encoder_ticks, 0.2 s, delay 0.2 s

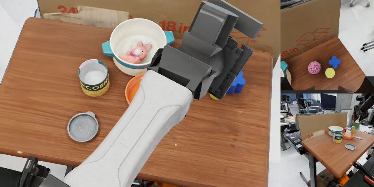R joints -16 132 123 -36 5 6, 566 -169 126, 65 -27 -71, -39 -92 -1, 49. Camera 158 -144 798, 44 12 -89, 27 -96 0
1871,3554,3446,1642,2108,2113,49

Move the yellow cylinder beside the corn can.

1864,3592,3446,1672,2122,2121,49
